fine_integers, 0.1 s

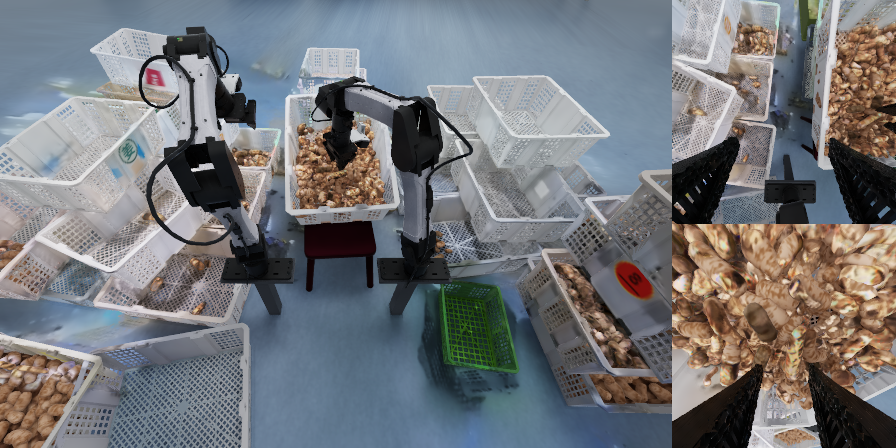R 314 -4 463, 11 7 -99, -84 -53 -13, 49. L 276 275 619, 47 -2 -88, 1 -100 2, 94. Camera -404 7 1039, 62 -1 -78, 0 -100 1
31375,-385,46266,-26476,14676,-879,4870,27605,27479,61939,30292,246,7476,9400

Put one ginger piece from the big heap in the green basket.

30738,-763,46386,-26594,14896,-609,4764,27598,27485,61949,30290,252,7478,9400
